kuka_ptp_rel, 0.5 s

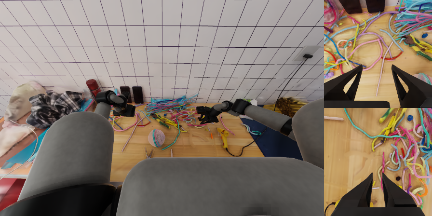R joints -19 61 -33 -109 -4 12 -63, 470 -194 88, 2 44 -90, 100 5 5, 23. L joints 0 30 10 -122 51 89 20, 501 281 133, 41 -3 -91, -9 -100 -1, 74. Torso joints 665. Base. Camera 63 60 631, 70 0 -71, 0 -100 -1

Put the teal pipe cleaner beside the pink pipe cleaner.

R: PTP_REL {A1 -3.01, A2 -6.35, A3 -6.12, A4 0.32, A5 -13.46, A6 -10.02, A7 -7.37}
R: GRIP(23.6)
L: GRIP(75.0)
